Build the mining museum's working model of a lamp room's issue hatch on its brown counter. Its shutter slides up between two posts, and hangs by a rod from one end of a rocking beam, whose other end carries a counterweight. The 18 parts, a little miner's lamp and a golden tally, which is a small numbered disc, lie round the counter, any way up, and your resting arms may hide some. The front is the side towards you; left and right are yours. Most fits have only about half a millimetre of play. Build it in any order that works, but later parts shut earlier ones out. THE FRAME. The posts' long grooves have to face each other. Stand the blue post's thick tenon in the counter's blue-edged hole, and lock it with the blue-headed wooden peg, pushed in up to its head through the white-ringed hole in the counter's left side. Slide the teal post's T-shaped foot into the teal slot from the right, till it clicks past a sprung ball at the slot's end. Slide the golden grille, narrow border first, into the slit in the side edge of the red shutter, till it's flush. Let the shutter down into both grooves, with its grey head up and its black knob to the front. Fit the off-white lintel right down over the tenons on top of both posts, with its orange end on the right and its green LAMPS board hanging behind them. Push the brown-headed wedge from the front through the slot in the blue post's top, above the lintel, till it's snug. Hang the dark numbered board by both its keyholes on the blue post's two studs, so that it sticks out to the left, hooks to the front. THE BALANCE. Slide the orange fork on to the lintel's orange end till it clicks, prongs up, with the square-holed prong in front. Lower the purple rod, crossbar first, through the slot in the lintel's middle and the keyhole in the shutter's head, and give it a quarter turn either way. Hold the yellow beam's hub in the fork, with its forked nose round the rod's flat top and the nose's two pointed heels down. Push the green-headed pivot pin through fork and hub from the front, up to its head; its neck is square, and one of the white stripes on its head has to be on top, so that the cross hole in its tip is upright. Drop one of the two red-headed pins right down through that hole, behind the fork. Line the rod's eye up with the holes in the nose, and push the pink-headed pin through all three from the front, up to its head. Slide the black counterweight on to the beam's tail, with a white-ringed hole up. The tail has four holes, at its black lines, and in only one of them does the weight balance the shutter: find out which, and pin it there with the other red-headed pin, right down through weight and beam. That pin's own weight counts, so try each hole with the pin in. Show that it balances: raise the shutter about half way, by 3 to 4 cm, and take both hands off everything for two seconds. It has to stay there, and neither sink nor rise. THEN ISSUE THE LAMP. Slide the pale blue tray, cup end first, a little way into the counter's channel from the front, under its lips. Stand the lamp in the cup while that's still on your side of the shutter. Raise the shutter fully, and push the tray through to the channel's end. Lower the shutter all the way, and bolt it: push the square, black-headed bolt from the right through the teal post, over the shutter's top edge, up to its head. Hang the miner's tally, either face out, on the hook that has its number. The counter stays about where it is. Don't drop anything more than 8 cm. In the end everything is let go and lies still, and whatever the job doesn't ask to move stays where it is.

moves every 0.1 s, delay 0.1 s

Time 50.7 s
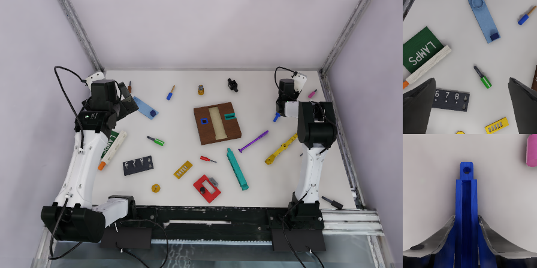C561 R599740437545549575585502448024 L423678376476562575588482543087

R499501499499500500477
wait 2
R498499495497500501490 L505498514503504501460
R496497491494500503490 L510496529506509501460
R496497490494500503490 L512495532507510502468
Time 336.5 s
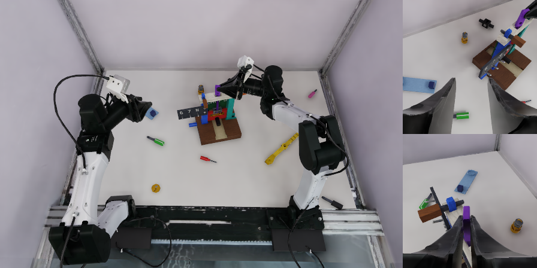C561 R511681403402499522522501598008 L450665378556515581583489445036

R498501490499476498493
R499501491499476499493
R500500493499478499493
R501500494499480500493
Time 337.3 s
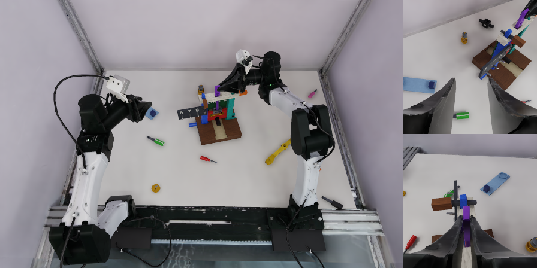C561 R511681402401499486486502599008 L450665378556515581583489445036

R499498500501493500493
R499498500501496500493
R499498499
R499498500
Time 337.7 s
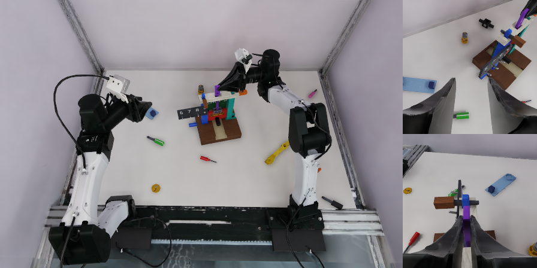C561 R511681402402499481481502598008 L450665378556515581583489445036

R499498500
R499498500
R499498500
hold
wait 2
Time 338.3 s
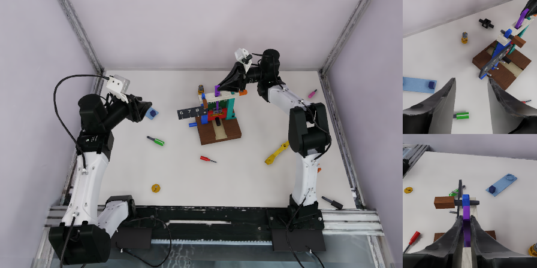C561 R511681402402499480480502598008 L450665378556515581583489445036

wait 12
R501499500
R502498500
R504498501
R505498501
R507498502
R508499502
R508499502
R507498502
R507498502
R507499503
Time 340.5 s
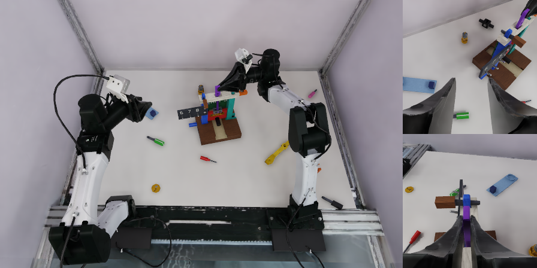C561 R511681402402500479479502598008 L450665378556515581583489445036

R507499503
R506499503
R505499502
R503500502
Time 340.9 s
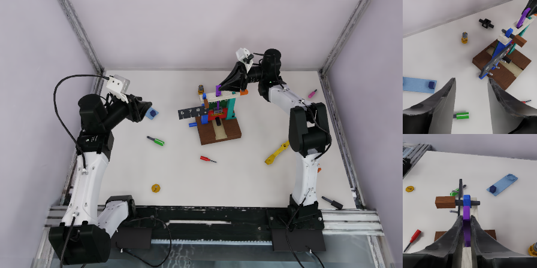C561 R512681402402500479479502598008 L450665378556515581583489445036

hold
hold
hold
hold
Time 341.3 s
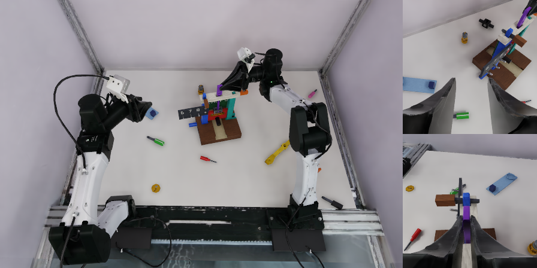C561 R513681402402500479479502598008 L450665378556515581583489445036

hold
R500500500500500500523
R500500500500500500523
R500500500500500500521
R497501498
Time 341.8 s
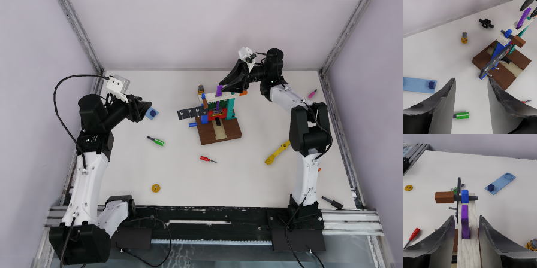C561 R514681403402500481481501598030 L450665378556515581583489445036

R496501497
R496501497
R496501498
R497501498
R498501499
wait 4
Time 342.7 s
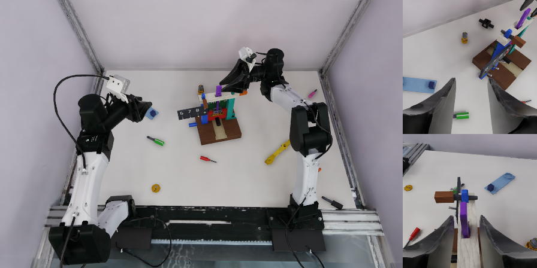C561 R514681403402500480480501598030 L450665378556515581583489445036

hold
hold
hold
R500491501500502500500
R500481501
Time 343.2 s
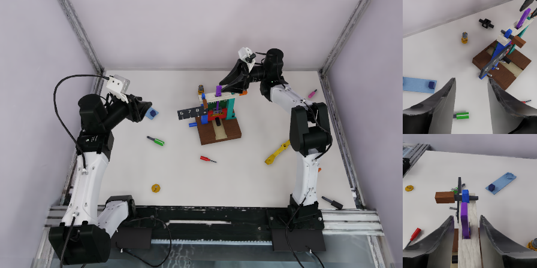C561 R514681403402500480480502598030 L450665378556515581583489445036

R505466503501509500500
R510450504503514500500
R524447506506520500500
R535446507510522499500
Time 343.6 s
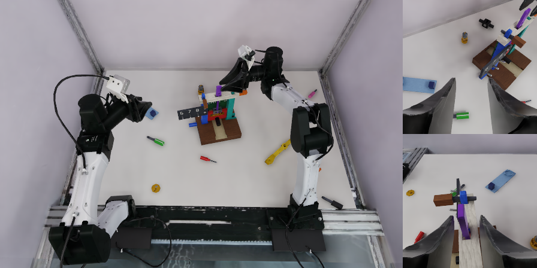C561 R514678404401500486486508599030 L450665378556515581583489445036

R539457508510521499500
R545474509508521498526
R546488508505519496526
R547493506505519495518
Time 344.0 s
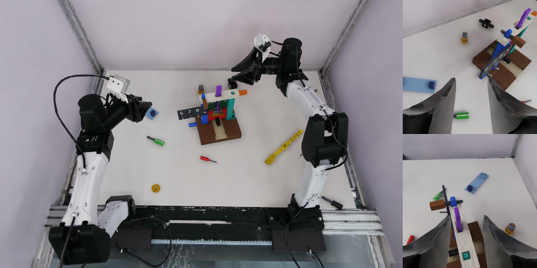C561 R526667407400502508508500600054 L450665378556515581583489445036

R550490502506519495500
R551487496507518494500
R551486493508517494500
R537486494507512495500
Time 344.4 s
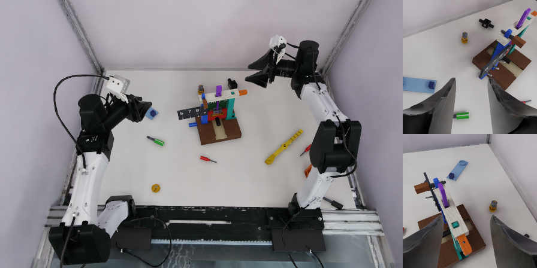C561 R539667409403506524524498597055 L450665378556515581583489445036

R537492490505512494500
R538497488503512494500
R545500484502515493500
R540496485503513494500
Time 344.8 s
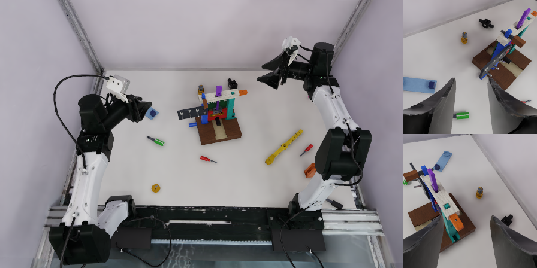C561 R550667407408511537536494593055 L450665378556515581583489445036

R538495482504512494500
R536497479503512494500
R541501476501513493500
R535499480502511494500
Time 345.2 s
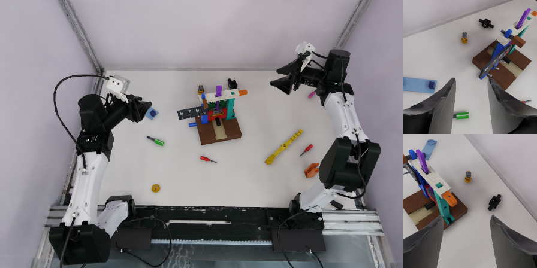C561 R561668403414516549548493587055 L450665378556515581583489445036

R534499477502511494500
R532503473501511494500
R537506469499513494500
R531501474501511495500
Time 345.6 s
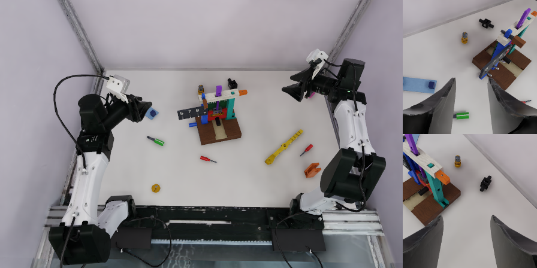C561 R572670397422522558558491581055 L450665378556515581583489445036

R528502473501511495500
R527506470500511495500
R531509466498512495500
R525505472500510495500
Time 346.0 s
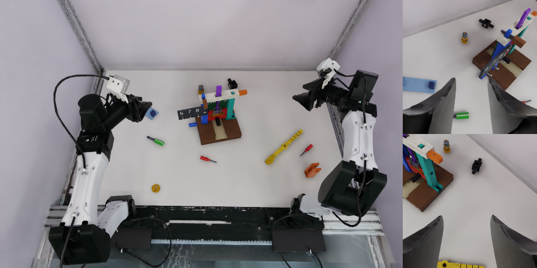C561 R582672390431526567567491573055 L450665378556515581583489445036

R522507470499510495500
R520511467498510496500
R524514462497512496500
R520510469499510496500
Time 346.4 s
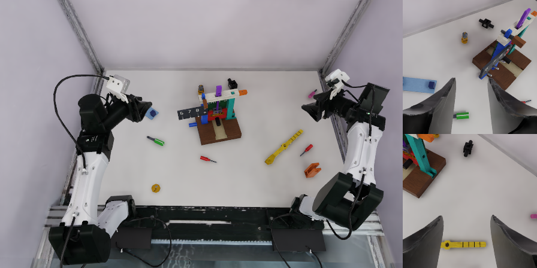C561 R589675381440531574575490565055 L450665378556515581583489445036

R516512469499509496500
R514515467498510496500
R517520462497512496500
R513514469498510496500
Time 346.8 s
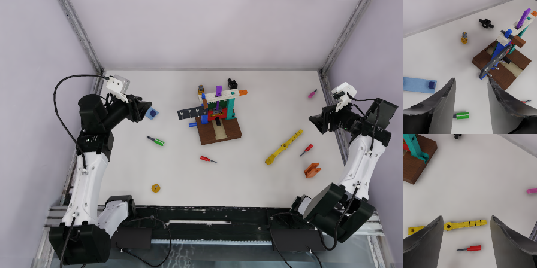C561 R595680371451536579582490556055 L450665378556515581583489445036

R511515469498509496500
R510520469497509496500
R512527463495511497500
R508520471496508497500
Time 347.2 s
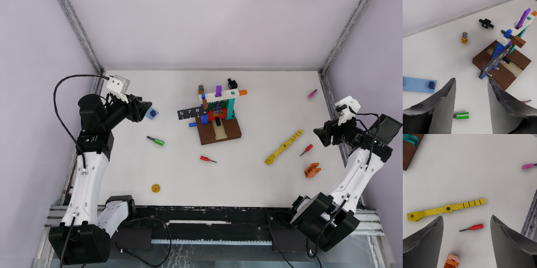C561 R599685362462541583588489546055 L450665378556515581583489445036

R506521472497507497500
R504525471497507497500
R506532466496509497500
R503523474497507497500
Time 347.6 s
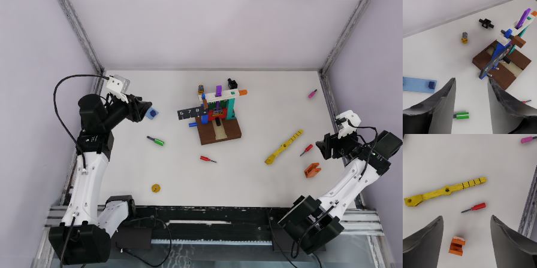C561 R602692352471546584592489538055 L450665378556515581583489445036

R503523477498505496500
R503527477498504496500
R506533474498505497500
R506536476498504500500
